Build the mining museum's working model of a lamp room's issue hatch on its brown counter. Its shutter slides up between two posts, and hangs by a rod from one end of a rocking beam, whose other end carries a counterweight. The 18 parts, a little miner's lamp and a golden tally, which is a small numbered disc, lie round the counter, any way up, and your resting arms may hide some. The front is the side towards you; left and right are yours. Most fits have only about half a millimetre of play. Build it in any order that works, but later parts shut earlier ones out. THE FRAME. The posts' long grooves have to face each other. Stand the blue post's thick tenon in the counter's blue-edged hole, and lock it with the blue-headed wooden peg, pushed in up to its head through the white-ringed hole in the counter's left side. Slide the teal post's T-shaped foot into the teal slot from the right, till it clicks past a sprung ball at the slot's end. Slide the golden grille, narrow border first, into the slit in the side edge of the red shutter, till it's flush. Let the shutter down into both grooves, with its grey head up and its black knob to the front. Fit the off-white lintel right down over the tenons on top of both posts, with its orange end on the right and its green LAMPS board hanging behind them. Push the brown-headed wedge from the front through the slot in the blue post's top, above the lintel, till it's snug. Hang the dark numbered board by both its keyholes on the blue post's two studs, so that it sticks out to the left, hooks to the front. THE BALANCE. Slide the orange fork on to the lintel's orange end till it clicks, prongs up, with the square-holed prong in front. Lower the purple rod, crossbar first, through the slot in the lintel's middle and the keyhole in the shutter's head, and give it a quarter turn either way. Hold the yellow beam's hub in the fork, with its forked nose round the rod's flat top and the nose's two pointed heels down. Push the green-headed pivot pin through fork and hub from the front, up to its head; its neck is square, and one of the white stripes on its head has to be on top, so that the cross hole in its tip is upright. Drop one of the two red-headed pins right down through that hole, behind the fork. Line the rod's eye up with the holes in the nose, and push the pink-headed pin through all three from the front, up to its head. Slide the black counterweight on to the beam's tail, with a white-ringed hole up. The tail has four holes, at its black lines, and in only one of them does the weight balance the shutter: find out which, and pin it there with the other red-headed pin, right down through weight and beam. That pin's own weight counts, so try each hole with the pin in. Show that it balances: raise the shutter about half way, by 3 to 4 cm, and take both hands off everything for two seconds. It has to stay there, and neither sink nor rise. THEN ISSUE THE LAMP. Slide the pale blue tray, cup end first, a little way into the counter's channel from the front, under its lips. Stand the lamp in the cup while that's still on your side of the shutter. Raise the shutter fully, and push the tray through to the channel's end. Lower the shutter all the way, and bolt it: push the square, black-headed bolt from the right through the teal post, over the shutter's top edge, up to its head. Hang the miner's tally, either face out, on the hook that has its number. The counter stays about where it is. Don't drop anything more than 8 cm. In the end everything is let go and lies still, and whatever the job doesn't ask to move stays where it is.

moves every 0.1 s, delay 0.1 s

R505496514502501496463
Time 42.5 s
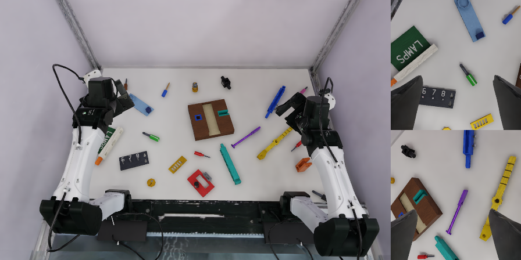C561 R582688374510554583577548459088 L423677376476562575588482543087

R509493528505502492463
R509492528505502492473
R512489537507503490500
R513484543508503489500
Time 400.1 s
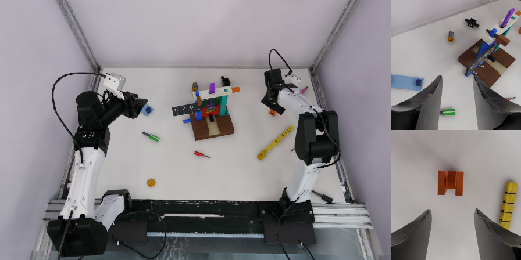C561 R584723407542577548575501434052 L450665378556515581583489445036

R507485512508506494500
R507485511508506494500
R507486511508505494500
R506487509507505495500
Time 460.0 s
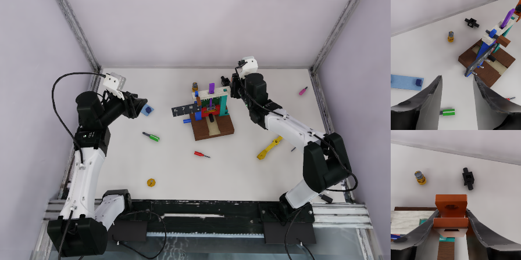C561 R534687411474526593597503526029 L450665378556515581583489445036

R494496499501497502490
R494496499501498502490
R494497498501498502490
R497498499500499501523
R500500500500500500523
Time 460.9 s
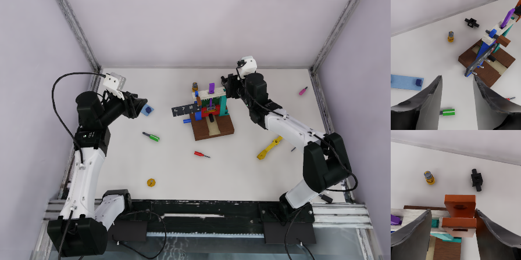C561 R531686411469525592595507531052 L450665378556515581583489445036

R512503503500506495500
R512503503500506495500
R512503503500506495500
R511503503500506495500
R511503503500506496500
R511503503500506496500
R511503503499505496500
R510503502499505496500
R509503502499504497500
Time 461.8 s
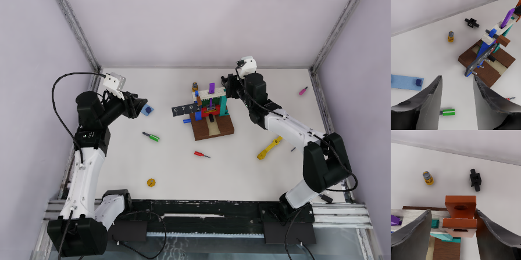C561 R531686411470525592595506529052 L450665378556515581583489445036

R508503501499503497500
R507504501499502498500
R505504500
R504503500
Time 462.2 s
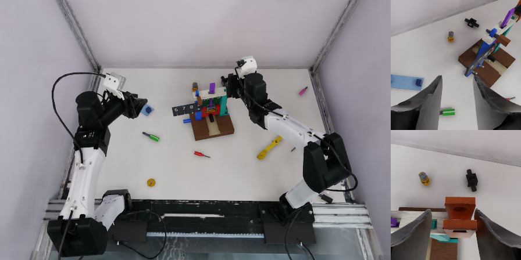C561 R532686411472525593596504527052 L450665378556515581583489445036

R502503500
R501502500
hold
hold
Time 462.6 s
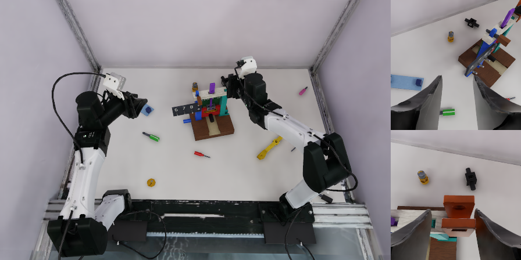C561 R533687411473526593596503527052 L450665378556515581583489445036

hold
R503500491498501499500 L488501504500494500500
R506500482497501498500 L476502509500488501500
R510500468496501498500 L466502511500483501500
R514497457496500498500 L461502511500481501500
R514497453496499498500 L464502509500482501500
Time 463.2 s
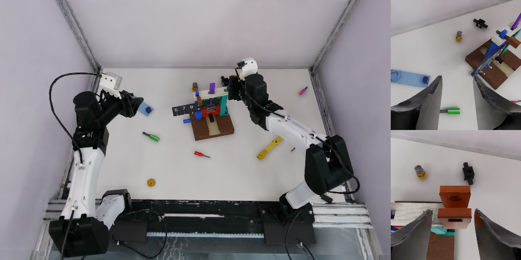C561 R535687407475530592597502526052 L444665380549515586587490452036

R496498459494495497500 L464501508500483501500
R480503466492491495500 L463501506500482501500
R470509471490489494500 L465501505500483501500
R464506475490487493495 L466501504500484501500
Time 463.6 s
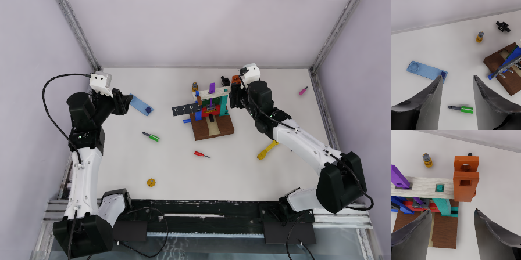C561 R531685394469535588594501533052 L433665382532516593595491469036

R461500480491487494495 L468500502500485501500
R458501481491486493500 L468500502500486501500
R457506478489484493500 L472500501500488501500
R458508474489484492500 L477500500501490500500
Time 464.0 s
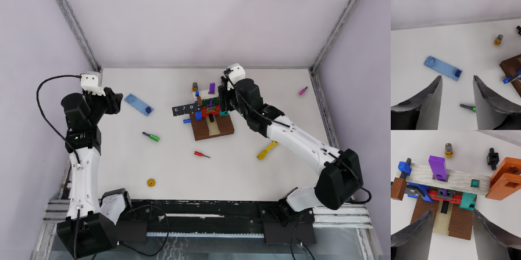C561 R520682390461540583590499543047 L425666383521517596598492480036

R459507473489484492500 L481500500501491500500
R459507471490484492500 L487500500501494500500
R459507470490483492500 L491499500501495500500
R460509470490483492500 L494499500501497500500
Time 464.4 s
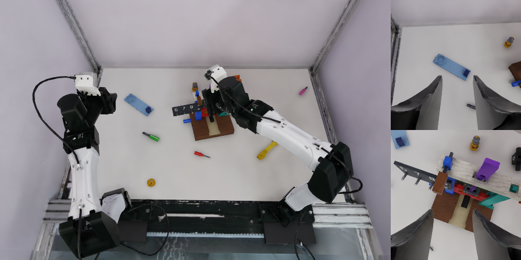C561 R505681383451550571582497558047 L420666383514517597599492487036

R460511471490484492500 L496499500
R459512472491484492500 L496499500
R458514472491484492500 L496499500
R471512479493488494500 L497499500
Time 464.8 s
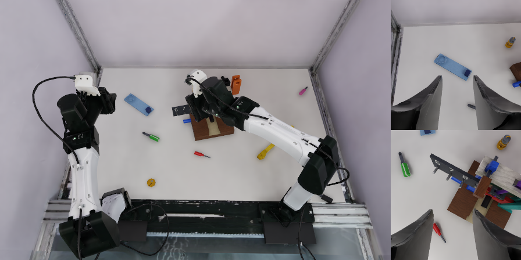C561 R494682377446557561573496568047 L420666383513517598599492488036

R472515482493489495500 L498500500
R470517484493489495500
R461518485493488495500
R469517487495490496500
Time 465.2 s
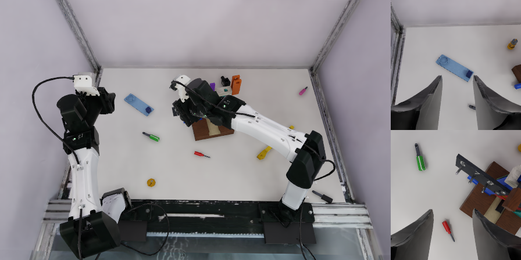C561 R484685373443563553566496575047 L419666383512516598599493489036

R470523487494490496500
R471526490494491496500
R464527495495491497500
R472523495496493497500
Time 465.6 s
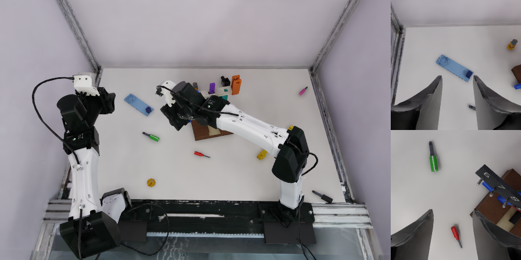C561 R474691371441567546559497580047 L419666383512516598599492489036

R475529495495493496500
R476530496495493497500
R472532501496493498500
R479528499496494498500
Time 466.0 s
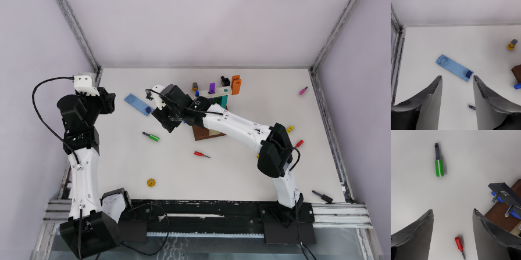C561 R466699372442570541555497583047 L419666383512516598599492489036

R479532498496494498500
R477531499496494499500
R473533501496494500500
R478527499497495500500
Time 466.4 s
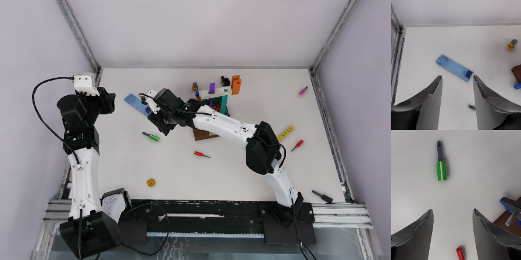C561 R461709374443574537553498585047 L419666383512516598599492489036

R481530497496495499500
R483525497497495500500
R481522498497495501500
R484523497497495501500
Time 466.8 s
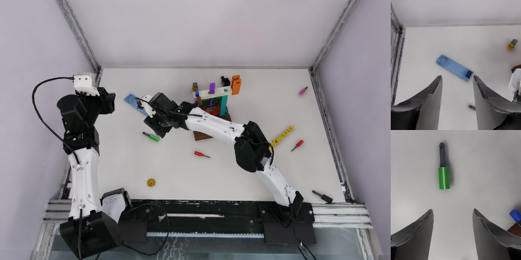C561 R457719375444576533550499586047 L419666383512516598599492489036

R486520496497496501500
R488516496498496501500
R488511496498497502500
R488509496499497502500
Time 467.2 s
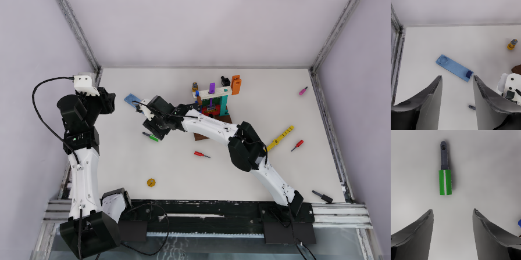C561 R455725375445578531549500587047 L419666383512516598599492489036

R488509496499497502500
R489511496498497501500
R489511496498497501500
R491510496498497501500
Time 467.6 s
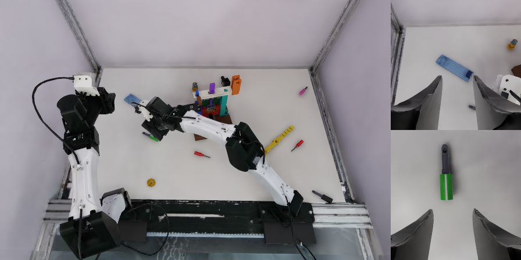C561 R453727376445578531549500587047 L419666383512516598599492489036

R494508494498497501500
R495505494498497501500
R495504494498497501500
R495504494498498501500
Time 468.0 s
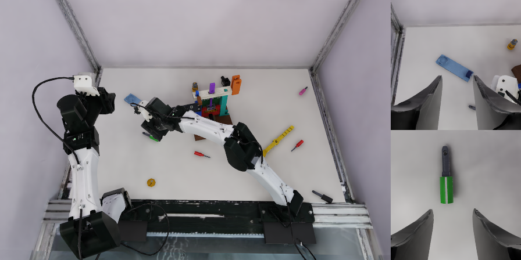C561 R453729376445578530548500588047 L419666383512516598599492489036

R495504494498498501500
R495503495
R496502496
R497501498
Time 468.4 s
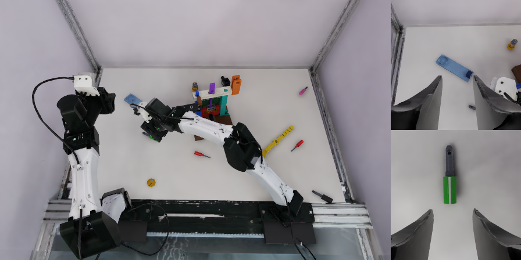C561 R452730375444578528547501588047 L419666383512516598599492489036

hold
R499498501
R500499501
hold
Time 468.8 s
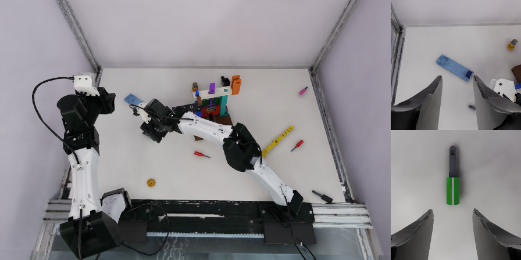C561 R452730374444578527546502589047 L419666383512516598599492489036

hold
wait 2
R496508503
R492515505501501501500
R492515505
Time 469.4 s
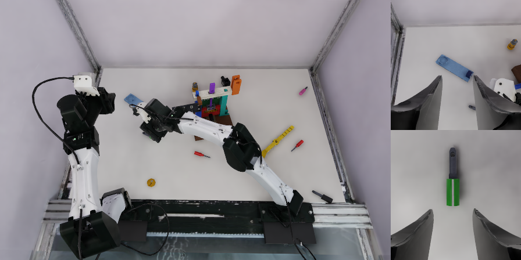C561 R451730375443577528546502589047 L419666383512516598599492489036

R494518504
R494516503
R494514503
R494512503
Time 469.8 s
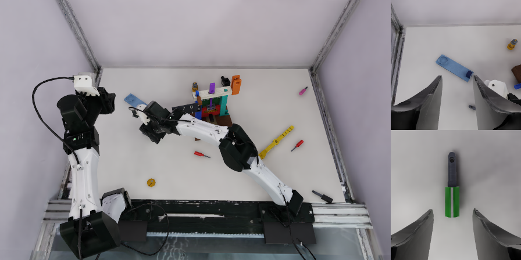C561 R449736376443577528546502589047 L419666383512516598599492489036

R495508502
R495505502
R494504502500501500500
R494505502
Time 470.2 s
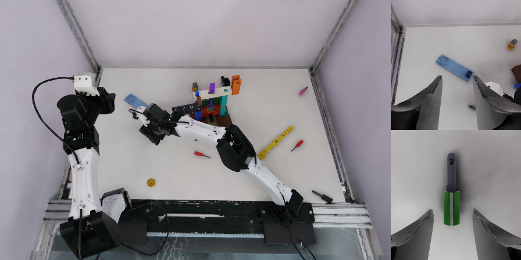C561 R448739376443578528546502589047 L419666383512516598599492489036

R495508501
R501509498
R502507498
R502504498
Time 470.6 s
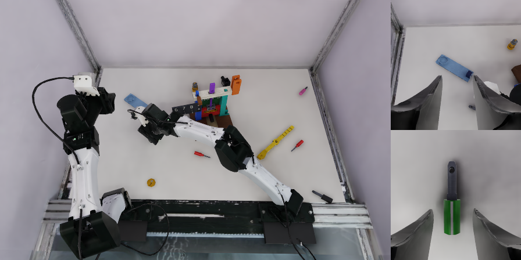C561 R446741377443577528546502589047 L419666383512516598599492489036

R502502499
R502502499
R502502499
R502502498
R502502498
R502502498
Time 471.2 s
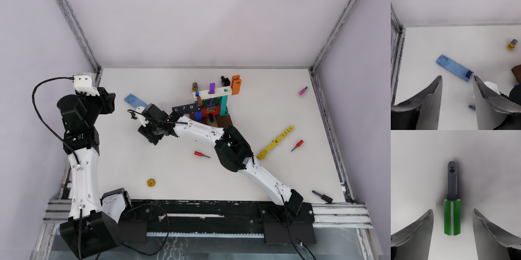C561 R446740377443577528546502589047 L419666383512516598599492489036

R502502499
hold
hold
hold
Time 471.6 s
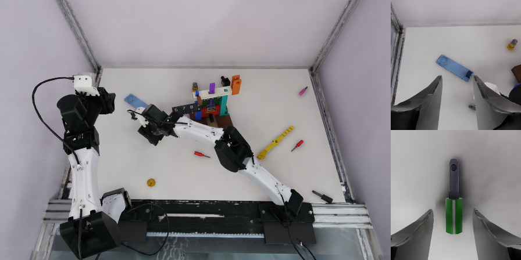C561 R447741376443578527546503589047 L419666383512516598599492489036

hold
R500500500500500500460
R500500500500500500460
R500500500500500500466
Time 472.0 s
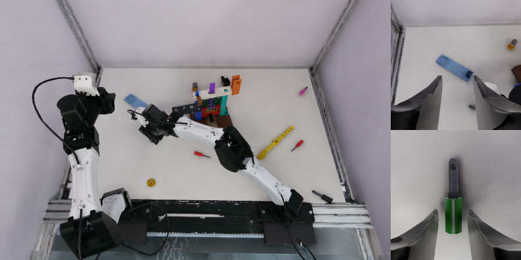C561 R447741376444578528547502588020 L419666383512516598599492489036

R500500500500500500482
R500499500500500500482
R499500500500500500482
R504494498499500498490
R508488496497500495490 L500500499
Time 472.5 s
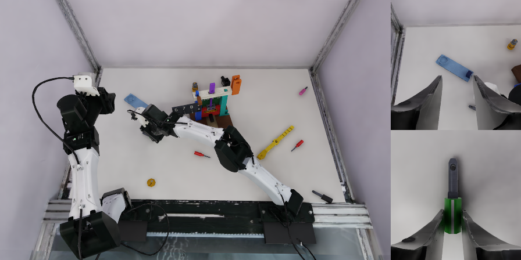C561 R447741376444578528547502588020 L419666383512516598599492489036

R507474495498500497490
R505461495500500500490
R504456494
R509447497502501503490
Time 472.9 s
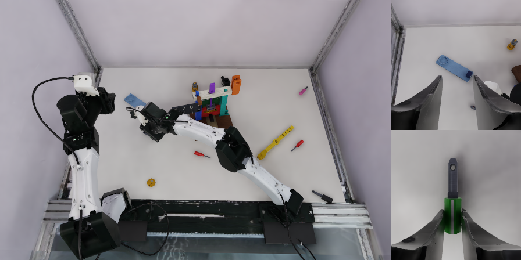C561 R448738375447581526547503588020 L419666382512516598599493489036

R511431500503502506490
R515422503505503508490
R513430503504503508490
R517434507504503508490
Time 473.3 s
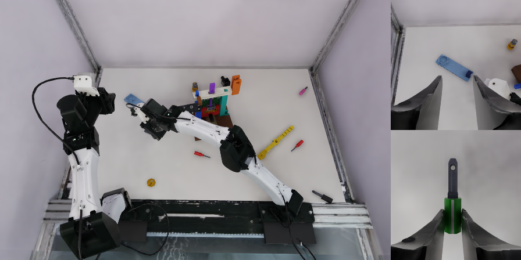C561 R451729374447580526547503588020 L419666382512516598599492489036

R522442512504504507490
R529447515503506506490
R525453514503505506490
R525447514504505507490
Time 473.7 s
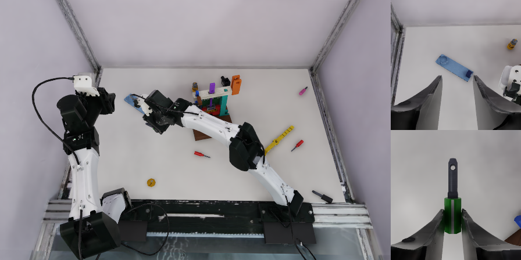C561 R455717376445578530550503586020 L419666382512516598599492489036

R526443512504505508490
R530440512504505508490
R525447510504504508490
R527446510504505508490
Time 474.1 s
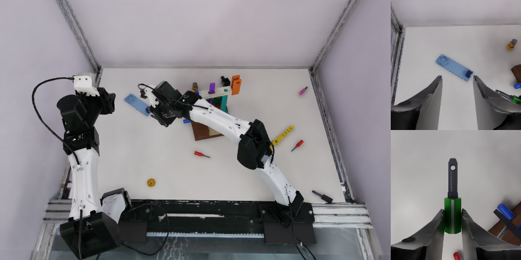C561 R462706380443575535555503584020 L419666382512516598599492489036

R530448509504505508490
R533447508504505508490
R528454506504504507490
R529450507505504508490 L503497505500500500507
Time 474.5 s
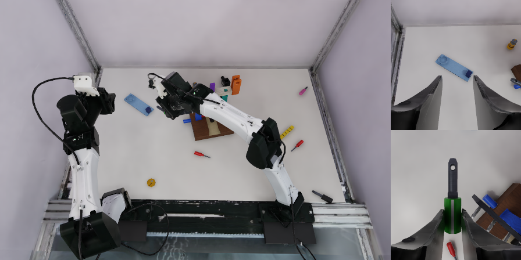C561 R469699383443573539558503581020 L419666382512516598599492489036

R531451505505504508490 L507493510500499500507
R535450504505504508490 L509490514500498500505
R529455504504504508490 L507489513
R531453503505504509490 L514478517502499500500
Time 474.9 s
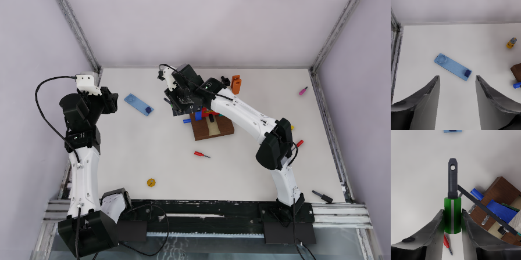C561 R477690385443569544562502578020 L421667384513518598599492489042

R533454501505504509490 L520470520503500500500
R537454499505504508490 L529465526504502500500
R529457501505503508490 L522472520503501500500
R530455500506504509490 L521475518503500500500
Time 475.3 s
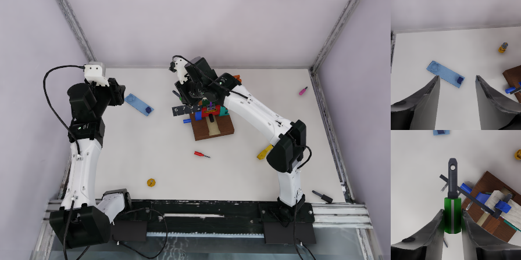C561 R487680388442565550567503574020 L430661390518517597598493483042

R533459496505503508490 L524476518503500500500
R538460494505504508490 L533471522503501500500
R531462496505503508490 L526474518503501499500
R533460495506504508490 L526475516503500499500
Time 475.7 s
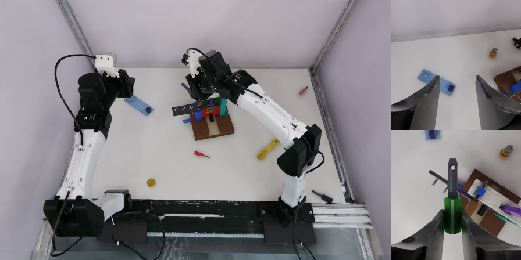C561 R494673388443562553570503572020 L438657394522517596598493479042

R533461493506504508490 L527475514503499499500
R538463491506504508490 L536472516504501499500
R532467492506503507490 L530476514504501499500
R534466490507503508490 L529479513503500498500
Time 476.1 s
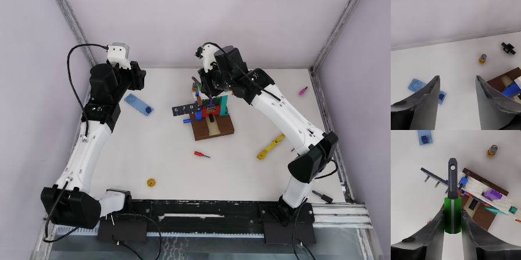C561 R505664387443557560574503567020 L450652399527515595596494474042

R534466488507503508490 L531479513503500498500
R538467487507504508490 L541476514503502498500
R531468491507504507490 L534479511503501498500
R531468488508504507490 L533483509502501498500
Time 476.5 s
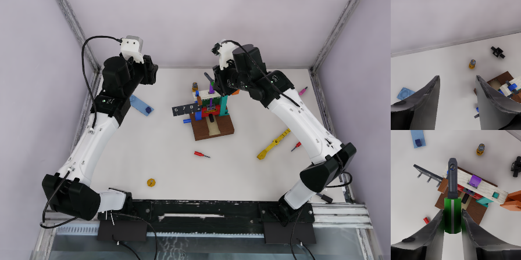C561 R515657385445552565577503563020 L461649402532514594595494469042

R532471485507504507490 L534486508502500498500
R538474483507505507490 L542485509502502498500
R532475487507504507490 L535487508502501498500
R532475483508504507490 L535489507502501498500
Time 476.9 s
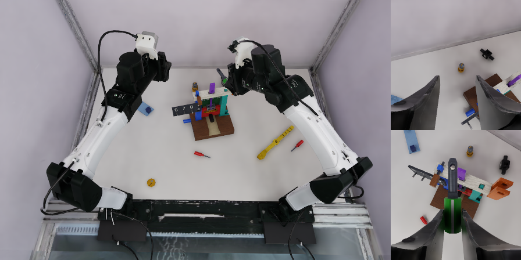C561 R524652382446548570580503559020 L471648403535515592594493465042

R531476481508503507490 L535490506502501498500
R535478479508504507490 L544490506502502497500
R528478484508504506490 L537489505502502497500
R528479481509504506490 L537492505502501497500
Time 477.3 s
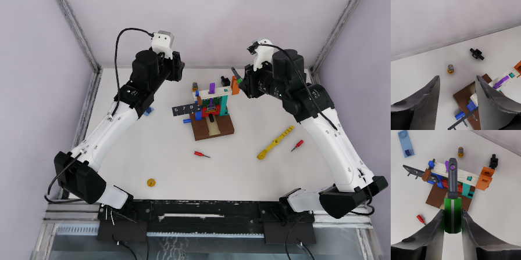C561 R535646376450541576584504554020 L484650404540517590591493460042

R528482478508504506490 L537493504502501497500
R535486476508506506490 L544493503502502497500
R528484481508504506490 L537492503502502497500
R526485478509504505490 L537494502502501497500
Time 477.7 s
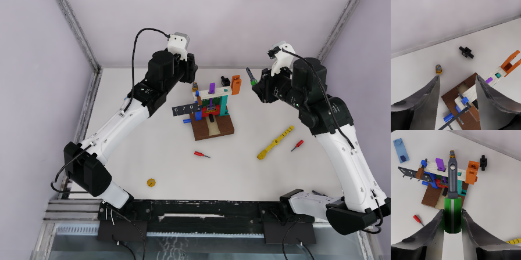C561 R545642370454534582588504548020 L495654404545520587590493456042

R524488477509504505490 L537495502502501497500
R527493475508505504490 L544497500502502497500
R522491481508504504490 L537495500503502497500
R517490483508503504490 L536499499502502498500
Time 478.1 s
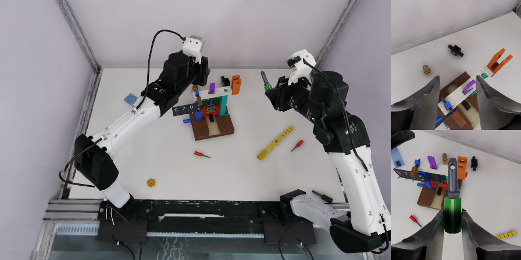C561 R552640364457529586590503544020 L504657403547522585588493453042

R512495486506502503490 L536499499502501498500
R512500488505502503490 L542500498502502497500
R509499491505501502490 L537498498502501497500
R505497494504500502490 L536503497502502497500
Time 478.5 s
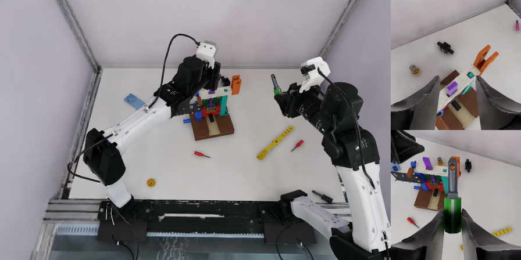C561 R557639359461524589592503540020 L515662402551526582586493449042

R500496497504499502490 L536503497502501497500
R499498500503498502490 L541505495502502497500
R499498501503499501490 L536501496502501497500
R499498501503499501490 L536504494502502498500
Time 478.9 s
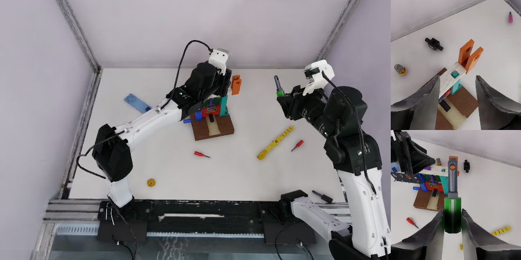C561 R558639358461523589592504539020 L526670399554530579583493445042

R498497500503499501490 L534505494502501498500
R498495500503499501490 L538507493502502498500
R499495500503499501490 L534504494502501497500
R499496500 L534508492501501498500
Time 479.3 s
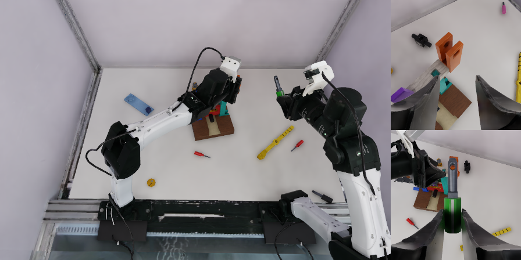C561 R558639358460522589592503540020 L533676397556532576581494442042

L533509492501501498500
L536511491501501498500
L532506492502501497500
L532510490501501498500
